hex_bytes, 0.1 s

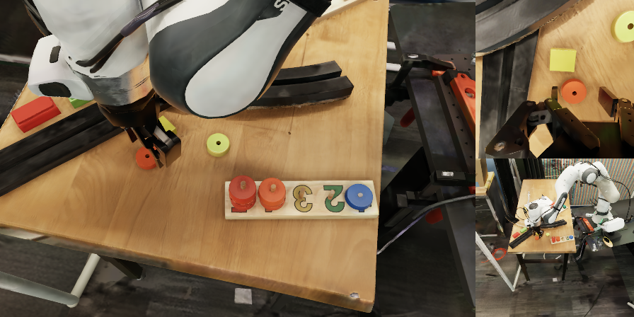R -127 512 281, 0 100 2, 73 1 -69, 53. Camera 544, 0 89 46, 100 0 0

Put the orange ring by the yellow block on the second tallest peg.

7FE80182680B804801593
